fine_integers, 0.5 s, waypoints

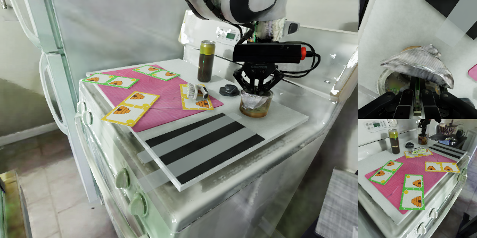R 749 -97 98, 18 -3 -98, -52 84 -12, 8. Camera 242 -375 348, 53 66 -54, 79 -61 4
74895,-9727,9776,-8293,28584,-1182,769

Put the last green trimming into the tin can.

75402,-9654,10518,-8137,28407,-1221,0
